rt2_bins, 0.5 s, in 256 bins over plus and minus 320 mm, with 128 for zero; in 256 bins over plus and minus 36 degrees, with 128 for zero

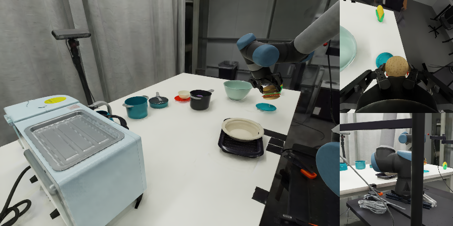R 334 -464 118, -45 -39 -81, -89 29 35, 65. Camera 290 499 435, 49 -74 -46, -84 -54 -3

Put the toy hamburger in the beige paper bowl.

0 128 128 128 128 128 128 179
